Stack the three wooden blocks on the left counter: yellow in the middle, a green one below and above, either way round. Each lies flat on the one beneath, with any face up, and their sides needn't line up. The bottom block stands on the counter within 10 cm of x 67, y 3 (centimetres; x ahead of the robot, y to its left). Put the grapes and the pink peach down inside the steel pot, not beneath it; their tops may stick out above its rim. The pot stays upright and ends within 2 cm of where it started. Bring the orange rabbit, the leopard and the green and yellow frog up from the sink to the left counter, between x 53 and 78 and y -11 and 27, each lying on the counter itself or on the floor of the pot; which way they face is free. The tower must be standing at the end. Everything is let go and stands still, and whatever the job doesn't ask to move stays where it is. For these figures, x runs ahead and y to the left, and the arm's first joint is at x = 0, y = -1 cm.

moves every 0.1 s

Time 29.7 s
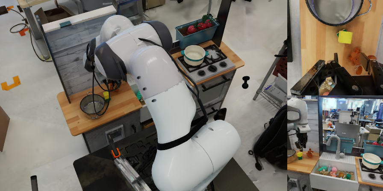C552 R460759468487599498444494583050e495619384

R568485520502470497522
R567497524503468497514
R563505522503466497506
R557510521503465498500
R554515521502464498500
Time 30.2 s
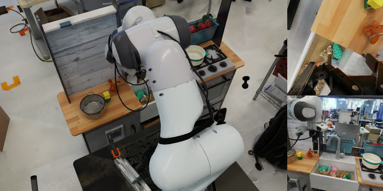C552 R487757477494600499416496553069e507617389

R554519522502464498500
R555525524502465498500
R556528525502465498500
R556534527502467499500
R556537529502469499500
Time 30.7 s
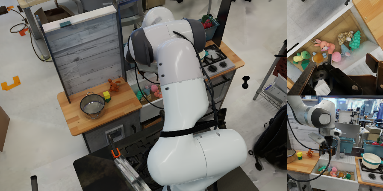C552 R511764483499600498401500512069e518623395

R546542528502474500500
R536545528502479500500
R518536517502486501500
R505526508502492501500
R497515505502496501500
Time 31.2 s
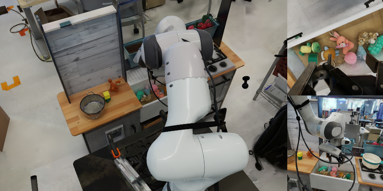C552 R524776486501600497400501491069e526633400

R494506507502498501500
R494503510503499501500
R496502510503499501500
R496503508503499501500
R496504507503499501500
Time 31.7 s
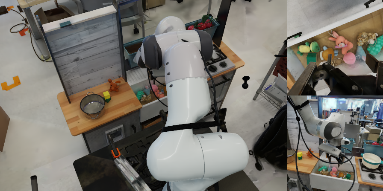C552 R523776487501600498401501490069e526634400

R497504507
R499504506
R501503504
R501502503
hold
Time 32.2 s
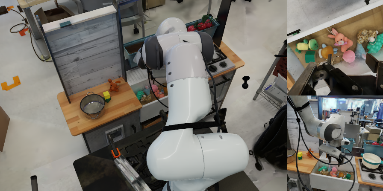C552 R523777488500600500401500489069e527635400

hold
hold
hold
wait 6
R503495492499493499491
R505490485498486498491
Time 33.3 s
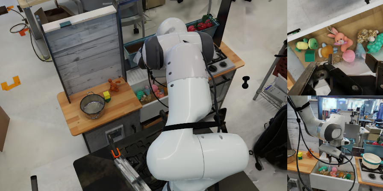C552 R523777488501600500401501487063e527636400

R507493487497475498492
R509495490496466497500
R507508494495464498500
R505522495493464498500
R503544497494475500500
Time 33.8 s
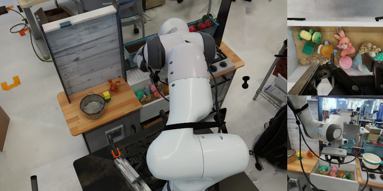C552 R525780486506600498413504450059e528638401

R502562501496485500500
R502566500497493501500
R502563500498496501500
R501548503
R501534507
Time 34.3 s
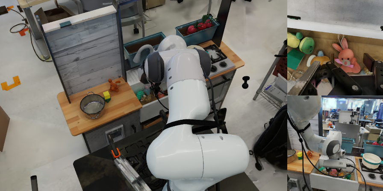C552 R526801484507600495418503443059e529655402

R500518509
R500508507
R500503504
R500501500
hold
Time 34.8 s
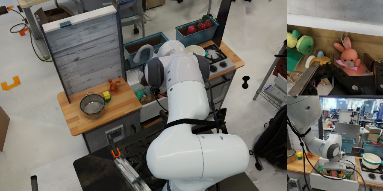C552 R526804485506600497418503443059e529660402

hold
R501500499499499501460
R501500499499499501460
R501500499499499501460
R500500499499499501460
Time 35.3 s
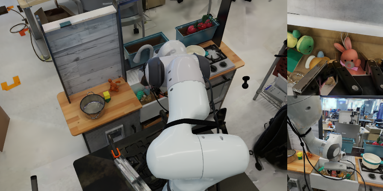C552 R526804485506600496418503442036e529660402

R500500499499500500461
R500500499499500500469
R499500499499500500478
R499500500500500500477
R500500500500500500477
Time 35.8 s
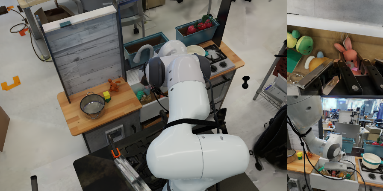C552 R526804485505600496419502442023e530659402

hold
hold
hold
hold
R500499500
R500498500
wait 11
R499484498
R498470496
R494447494501501500490
R490428491
R481418484502502501490
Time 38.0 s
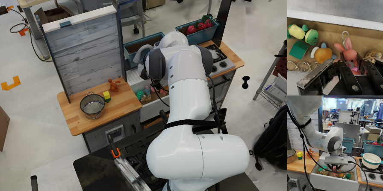C552 R524791487505600497419502442023e529648402

R474414477503503501490
R463421468503504501490
R455429461504505501490
R445445456504506501490
R439457454504507502490
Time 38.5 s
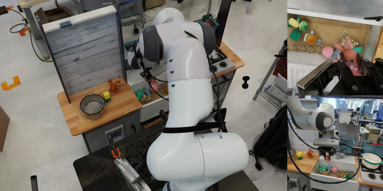C552 R508765481503600501418503443023e523622396

R434480452505507502490
R432497452505507502490
R432514466505507502490
R434525481505507502490
R453538494505507501490
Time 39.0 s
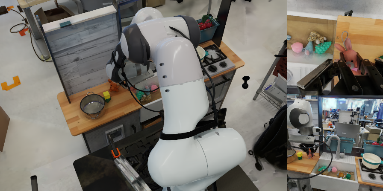C552 R481764466500600505416503445023e511616390

R472550502504506501490
R490551510504506500490
R500547516503505500490
R503533516503505500490
R502521512503504501490
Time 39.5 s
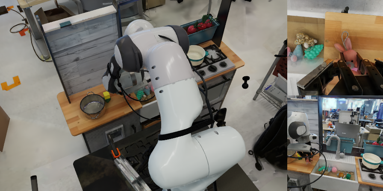C552 R477778465501600506416503446023e506626393

R501512507503504501490
R502508502503504501490
R502506502503504501490
R502506502502504501490
R502506502502504501529
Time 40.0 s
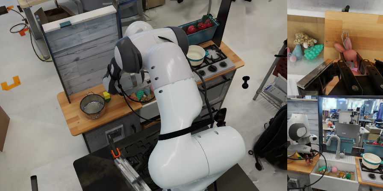C552 R477779465500600506416504446023e506628393

R502505502502504501529
R502505502502504501529
R502505502502504501521
R502505501502504500513
R502504501501503500505
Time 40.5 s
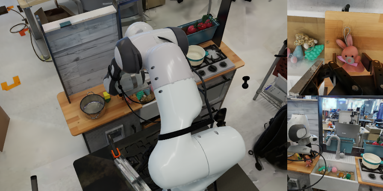C552 R477780466500600508414504449052e506628393

R500502500
R499500500
R498499501
hold
hold
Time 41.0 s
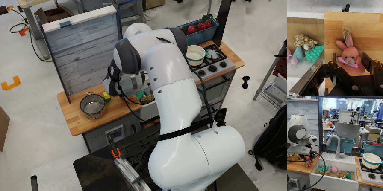C552 R477781465500600508414504450052e506629393

hold
hold
hold
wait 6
R503486494
R505472489
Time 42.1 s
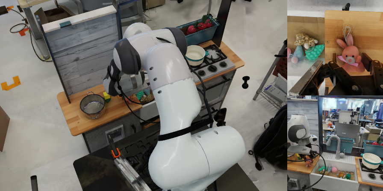C552 R477780466500600509414504450052e505629393

R512450486
R518432484499500499500
R541442492498501496528
R561458500496503493528
R575481505496504489526
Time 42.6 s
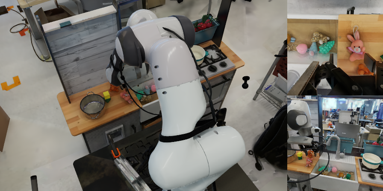C552 R487763468504599509412508454066e509615389

R580499509495503487518
R579510513495503486510
R577515519496503485500
R575519528497503484500
R575523534497504484500
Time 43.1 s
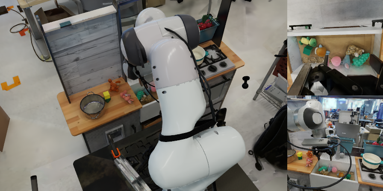C552 R517764475521598505411521460080e512618391

R572528540497504484500
R569531545498504485500
R558534546499503487500
R548537544499502489500
R528530530499501492500
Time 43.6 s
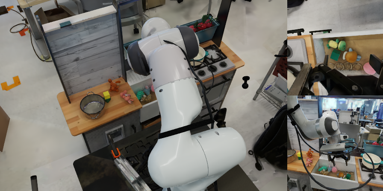C552 R539772488534594501412532464080e515634398

R513523517499500495500
R504514508499500496500
R502507504499500497500
R503503502499500497500
R504502501499500497500
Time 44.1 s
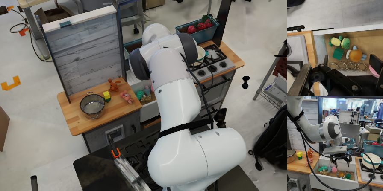C552 R540776492536593502413534465080e516641399

R505502500499500497500
R505503499499500497500
R504503499
R503503499
R502502500
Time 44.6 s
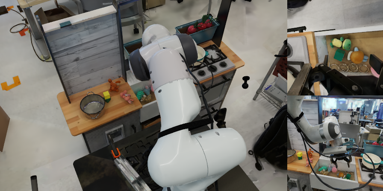C552 R541777491538592501414536464080e516642399

hold
hold
hold
hold
hold
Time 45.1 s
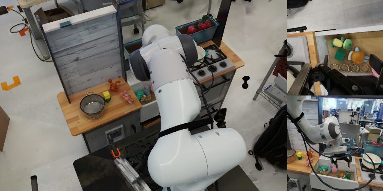C552 R541777492539592501414536465080e516644400

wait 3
R500512503
R502524508500499500500
R507544507
R511561504
R513563502
R512559502
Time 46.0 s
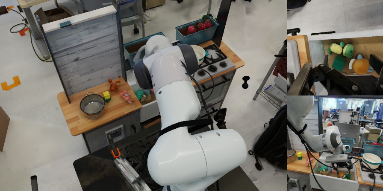C552 R545792490540592499414537464080e519655401

R508545507503499501500
R503532510503499501500
R499518511503499502500
R497510510503499502500
R496505507503500502500
